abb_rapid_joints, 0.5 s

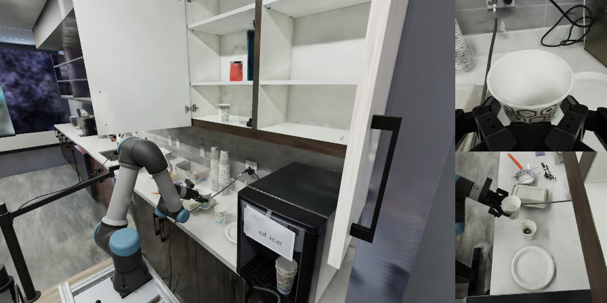R joints -173 -66 137 -221 -109 11, 541 122 195, 85 -22 -47, -26 -97 0, 76. Camera -248 -848 890, 69 66 -29, 69 -72 0
MoveAbsJ [-172.6,-65.6,136.9,-221.1,-109.4,11.0], vmax, fine, tool0;
g_MoveTo 75.8;

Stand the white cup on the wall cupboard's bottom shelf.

MoveAbsJ [-172.6,-67.1,137.0,-219.9,-109.4,11.1], vmax, fine, tool0;
g_MoveTo 76.0;
